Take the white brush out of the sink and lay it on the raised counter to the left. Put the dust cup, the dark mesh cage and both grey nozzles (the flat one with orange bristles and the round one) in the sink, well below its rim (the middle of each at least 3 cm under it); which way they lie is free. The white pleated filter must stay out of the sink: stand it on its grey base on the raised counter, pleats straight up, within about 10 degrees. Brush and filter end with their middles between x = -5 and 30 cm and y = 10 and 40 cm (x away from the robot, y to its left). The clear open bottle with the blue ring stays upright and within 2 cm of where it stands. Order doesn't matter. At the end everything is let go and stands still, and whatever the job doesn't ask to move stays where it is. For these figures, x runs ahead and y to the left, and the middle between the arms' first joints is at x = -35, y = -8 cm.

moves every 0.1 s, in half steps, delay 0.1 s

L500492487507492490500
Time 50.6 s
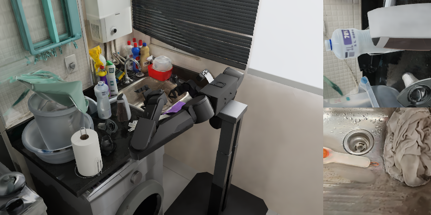C535 R522780697438565544558501581099e607800652 L467726594427538557532592479099e475723494

L499490478514486480500
L496476456521478470500
L498470442527472462500e540454443
L496464434529466461500e549446439
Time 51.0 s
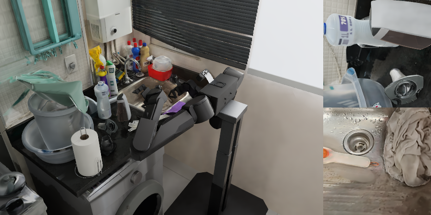C535 R522780697438565544558501581099e607800652 L467723589429545553551586495099e478720490

L498464433528466460500
L498458437529466461500
L497456437529466461500
L492454437531464462500
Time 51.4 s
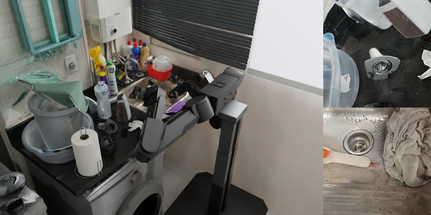C535 R522780697438565544558501581099e607800652 L467717576434558547574563526099e489711478

L488454435531462462500
L484454435531462462500e570460453
L483452432531462462500
L482460439528466464500
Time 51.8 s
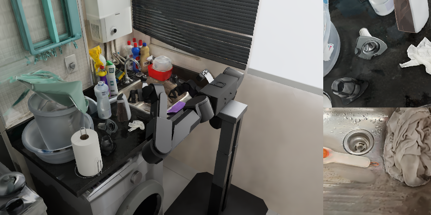C535 R522780697438565544558501581099e607800652 L467708562443568546578526557099e502704468

L482468449523470469500
L485472466518480480500
L489476477513486486500e527484490
L493488486508492493500e519486493
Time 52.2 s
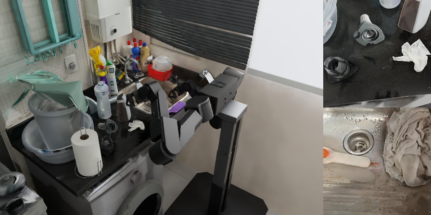C535 R522780697438565544558501581099e607800652 L466704555448572546572508569099e510701465

L491498491502494496500
L494502499
L495500502
L496500500
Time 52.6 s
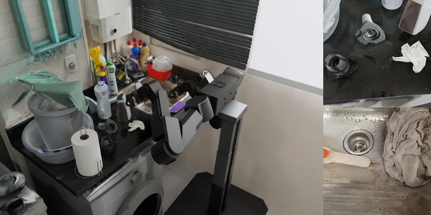C535 R522780697438565544558501581099e607800652 L466703554448572546570505571099e512699464

L495500502
L496500500
L496500500
hold
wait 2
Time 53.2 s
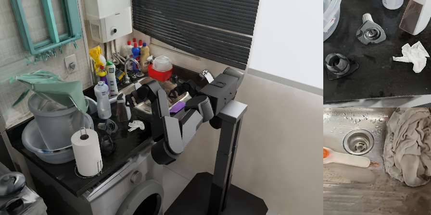C535 R522780697438565544558501581099e607800652 L465703553448572546569505572099e511700464

hold
L483514512494512499500
L466530526488522501500
L436556543481532498500
L424580555471544495500
L414588561469548490493
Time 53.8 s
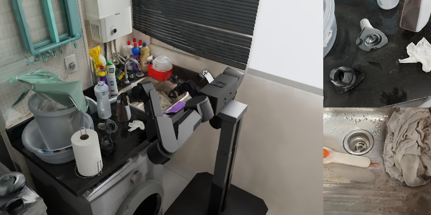C535 R522780697438565544558501581099e607800652 L458708559453575547582517555099e504702468

L411586558469548490493
L413580554470546488488
L415578549467544487493
L420562540465542490486
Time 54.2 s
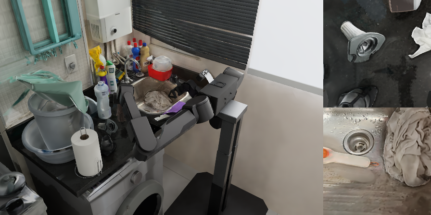C535 R522780697438565544558501581099e607800652 L443726571474588540596522515087e483711484

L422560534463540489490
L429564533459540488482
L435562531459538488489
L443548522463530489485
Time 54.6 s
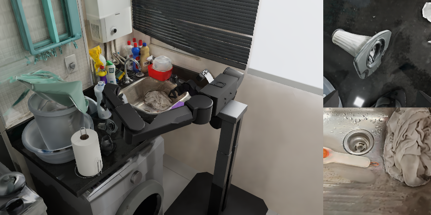C535 R522780697438565544558501581099e607800652 L429739579492598518595513471062e470699505

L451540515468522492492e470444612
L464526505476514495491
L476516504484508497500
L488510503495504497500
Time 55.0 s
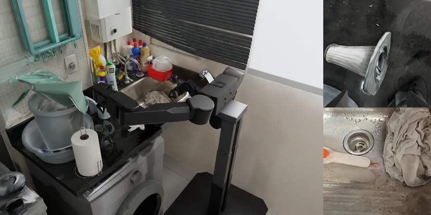C535 R522780697438565544558501581099e607800652 L423745582498600502590503456050e465690522

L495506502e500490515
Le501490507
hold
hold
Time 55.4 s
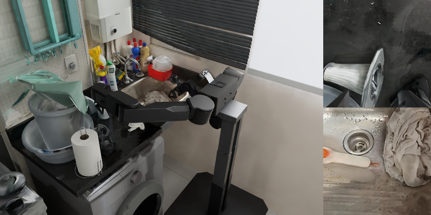C535 R522780697438565544558501581099e607800652 L422745581499600502590502457050e464689524

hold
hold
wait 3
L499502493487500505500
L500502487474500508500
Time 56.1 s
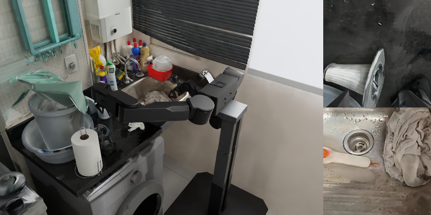C535 R522780697438565544558501581099e607800652 L422745581498600500590502457050e464688526

L493500486459502512500
L483498485449504516500
L473500492450504517500
L463504489457500515500
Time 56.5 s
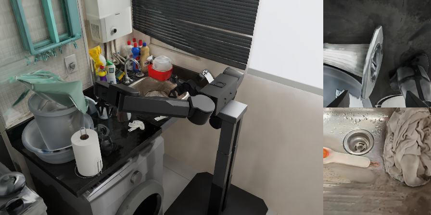C535 R522780697438565544558501581099e607800652 L420746579490596472589496455050e465680537

L465504486471498511500
L469502490479498508500
L483502494489498504500
L494504495
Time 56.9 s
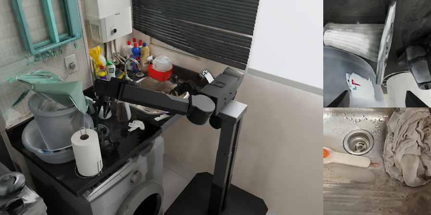C535 R522780697438565544558501581099e607800652 L413746578483587454590495456050e465678550

L501508494
L501508494
L501508494
L501508494
L501508494
L500508496
L501504498
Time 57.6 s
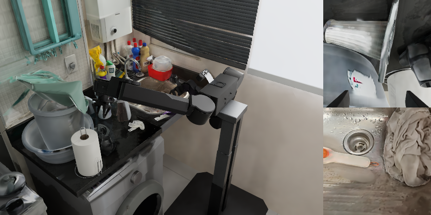C535 R522780697438565544558501581099e607800652 L413747578483587454590494456050e466678552

hold
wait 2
L498514490496498498493
L494530480492498498493
L493548472490498498493
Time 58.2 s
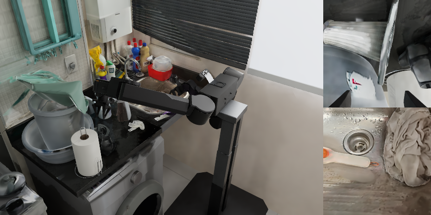C535 R522780697438565544558501581099e607800652 L413748577483586453590493456045e465679552

L494552471492498498500
L495538478
L496522485
L496508494
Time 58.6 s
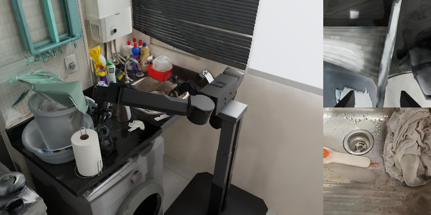C535 R522780697438565544558501581099e607800652 L412757572484583447590490457041e463684552

L498506499
L499504497503500499460
L500504496503500499460
L499502497503500499474
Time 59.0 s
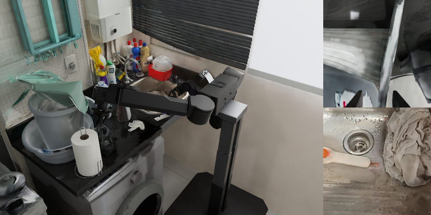C535 R522780697438565544558501581099e607800652 L411757571484583447590490457010e463685551

L501502498503498499491
L501504498503498499492
L501504498502498501492
L503504499503498499492
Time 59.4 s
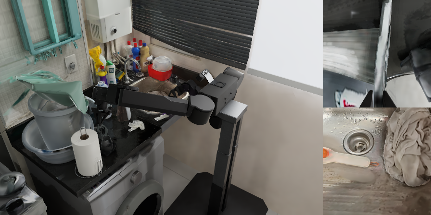C535 R522780697438565544558501581099e607800652 L411757571484584448590490457008e463685551

L503504499
L511482505503502499492
L518460508505504498492
L551448528520510496493
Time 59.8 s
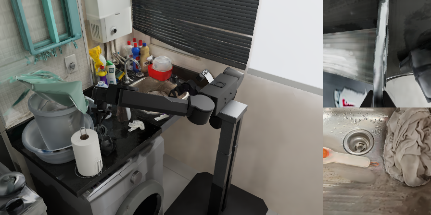C535 R522780697438565544558501581099e607800652 L412756571485585449590491458007e463684549

L575442546529518498494
L591450551533522496494
L587456550530522497494
L568466538521518499494
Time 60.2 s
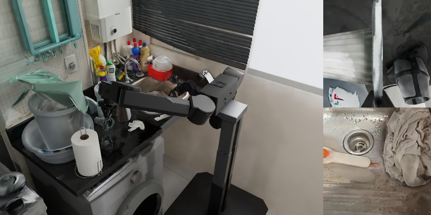C535 R522780697438565544558501581099e607800652 L424749578485593466587497452006e466677537

L547470527515516500494
L525478516508510502494
L511482510504506502494
L504484506
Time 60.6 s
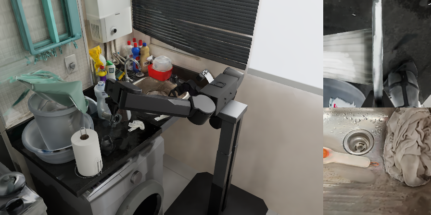C535 R522780697438565544558501581099e607800652 L432746581484596475584500446006e468675531

L502484505
L502484505
L502484505
L504488506
L503494504
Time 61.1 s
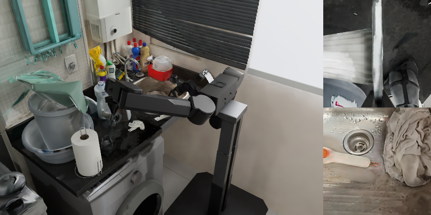C535 R522780697438565544558501581099e607800652 L432745582483596476584501445006e468675531

L501498503
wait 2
L526500510506496505494
L551500517514494513494
L564512510526500525494
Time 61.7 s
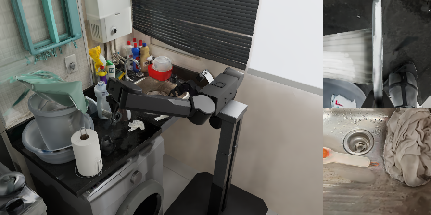C535 R522780697438565544558501581099e607800652 L434744584480596478585506448006e469675528

L563526503535502534494
L551540486540504537494
L534550479540508543494
L520564467539506540494
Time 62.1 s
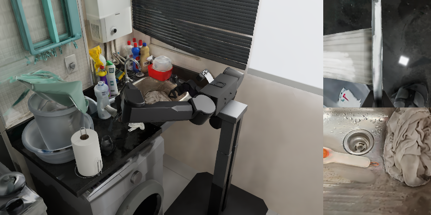C535 R522780697438565544558501581099e607800652 L438746584449586503577547457006e472681510

L513570462538506537494
L501564461536504537494e528586422
L496566456530504534494e527576438
L496576461524502524494
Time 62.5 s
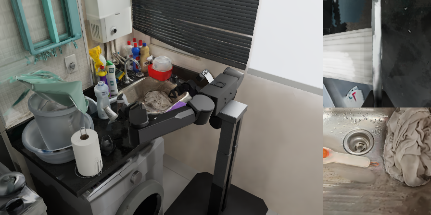C535 R522780697438565544558501581099e607800652 L435754578421554529549584476006e477697493

L496582467517500517494
L501578478504500506495
L503572479495498496494
L493542488
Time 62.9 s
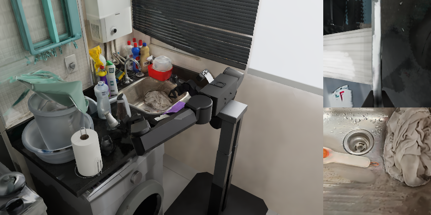C535 R522780697438565544558501581099e607800652 L435763575418545535542589484006e478704490

L494530493e496520503
L501532494496500498514e497522501
L505534489498498499514
L504532486496498500527
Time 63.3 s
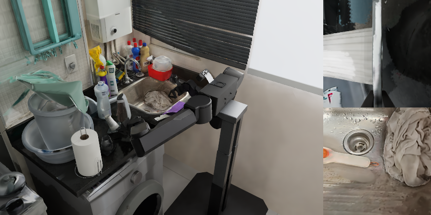C535 R522780697438565544558501581099e607800652 L436767575418545535542589484012e477706491

L507536486495498497517
L503530488496498498509
L502526490
L502524492
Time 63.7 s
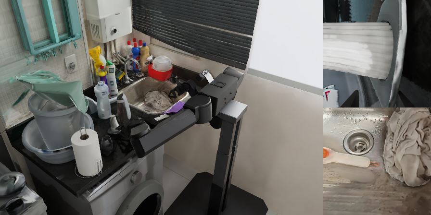C535 R522780697438565544558501581099e607800652 L436769574417544535541590485033e477707491

L502522492
L502522492
L498516495
L496508498
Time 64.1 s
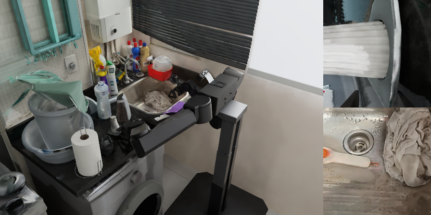C535 R522780697438565544558501581099e607800652 L436771573418545534542589484033e477708491

L498504499
hold
hold
hold
R517476492503502504500 L525498490
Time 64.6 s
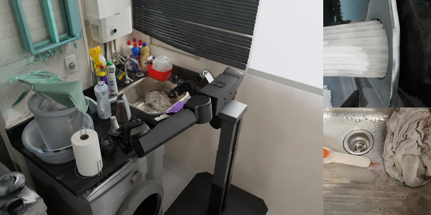C535 R522780697438565544558501581099e607800651 L436771573417545534542589483033e477708491

R534454485508506506500 L547494480
R565416480517512515500 L574472479
R592404477520514518500 L584444475501502494500
R620410488526516521486 L587438512505506489500
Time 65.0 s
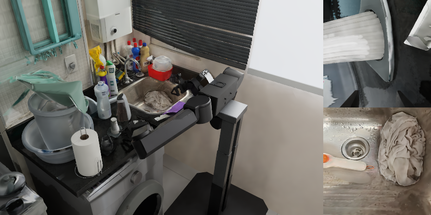C535 R529770695437559550562499579099e610800650 L444770569417546531542589481033e479707489

R632420502527518522486 L584440548509506486500
R629456516524518515482 L595456593508512479500
R612474519522516515491 L608466619508516473500
R584496519512512508490 L611468631508520473500
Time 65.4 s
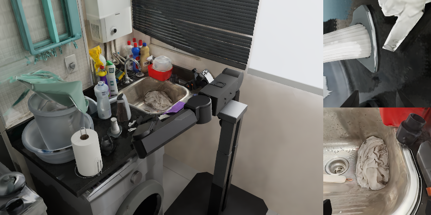C535 R551757696435539565570497571077e627800645 L459765575424558529555581481033e477706492

R559504515507508503500e581478478 L608472623504518473500e427522636
R529498509505504503500e542486495 L601470624501520474500e438516647
R515502500 L600474626500522471500
R505498498 L588474623493524472500
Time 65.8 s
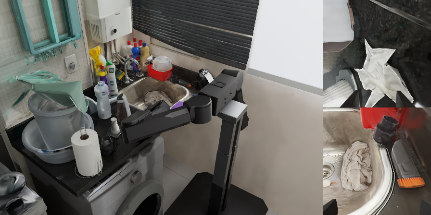C535 R561758699438534570574496568070e641797641 L481764601445576534572564473033e463708523

R503496499 L570460630493524477500
R503498499 L527458627491522487500e498420627
R503496499 L507466618485524489500e509408604
R503498499 L472496613484518497505
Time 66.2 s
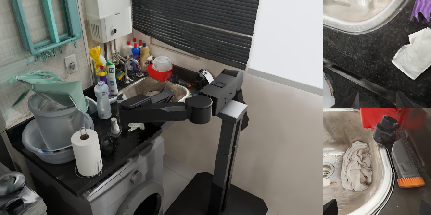C535 R561758699438534570574496568070e641797641 L494760621465587535574548454033e459704547

L464534620488512497505
L461572612488506497508e516506602
L463592602489504495506e519522602
L460602590490502498509
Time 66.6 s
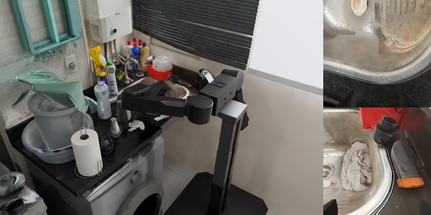C535 R561757698437534570574496568070e641797640 L489770646472591531568542440042e463700568

L458606591494498499507
L458610584496498500510
Re493504492 L458608584497498501506
Re491504491 L456606581497496501509
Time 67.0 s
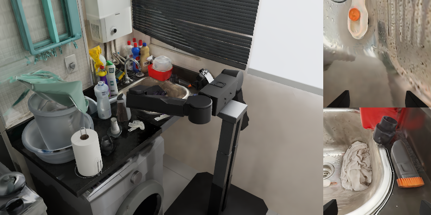C535 R561757698438534570574495568070e641796640 L484788661474592530567540437051e467709584

L454606580498496504506
L459592569498494504508e548568567
L460580557498494504505e548562558
L468556540500494500500
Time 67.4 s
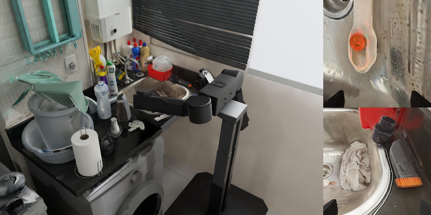C535 R562757699438534571574495567070e641797640 L479809675473592529566539436060e475721598

L472532531
L481510518
L489504504
hold
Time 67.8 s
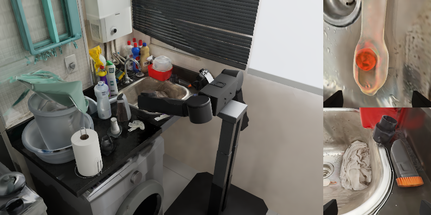C535 R561758698438534570574495568070e641797639 L475815681472592528567540438062e481726604

hold
hold
L488516507501506503500
L478534514502512505500
L469552519499508506500
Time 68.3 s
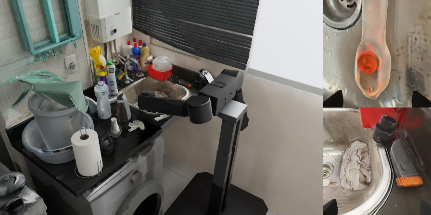C535 R561758698438534570574495567070e641797639 L474816682473591531564541435062e482727605

L469558519497506505500
L473542516e537542524
L475526510e524532511
L489510508504492495500
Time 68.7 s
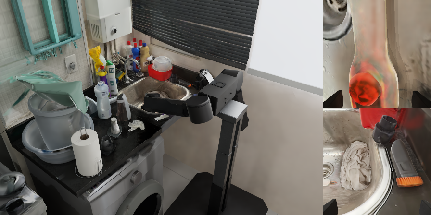C535 R561758698438534570574495567070e641797639 L470827685472591531559542431062e489734611

L489502506
L502502505503500499460
L502502505501500498460
L503498504501500498460
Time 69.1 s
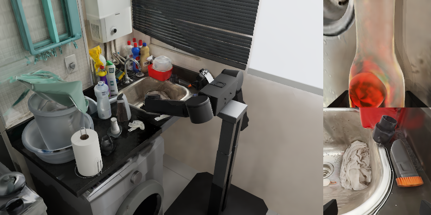C535 R561758698438534570574495567070e641797639 L468828685471591531560542432045e490736611

L502498505501498498460
L503498504501500498460
L503498504503498499460
L509472500503502499490
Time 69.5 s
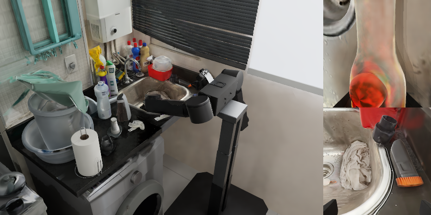C535 R561758698438534570574495567070e641797639 L468828685470590531560543432042e489735610

L516446494504504497490
L525416498513516491490
L510392502524524491490
L507406503520520494490e439452441
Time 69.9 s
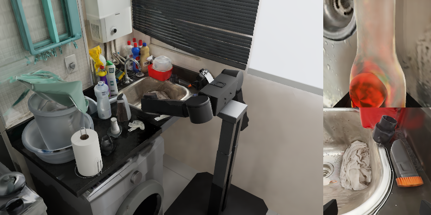C535 R561758698438534570574495567070e641797639 L472820685475590536558544431042e484732606

L513434501512516497490
L517464506509510495490
L510480502504508500490
L499480506
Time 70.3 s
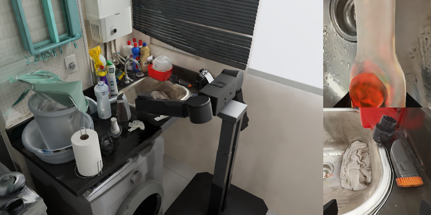C535 R561757698438534570574495567070e641797639 L473811684481588545554547430042e477727598

L497480507
L495480506
L495480506
L496484505
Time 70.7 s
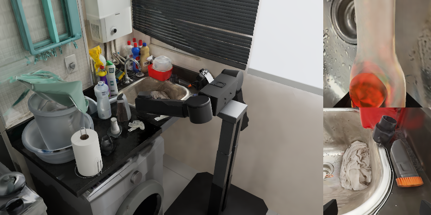C535 R561757698438534570574495567070e641797639 L474810685481587546552548430042e476726598

L497492501
hold
hold
hold
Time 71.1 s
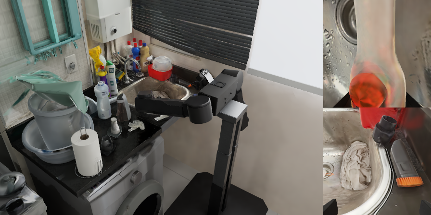C535 R561757698438534570574495567070e641797639 L474809685482587546552548430042e476725598

hold
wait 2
L500478485498500499490
L503456470494502499490
L504420449492504498490
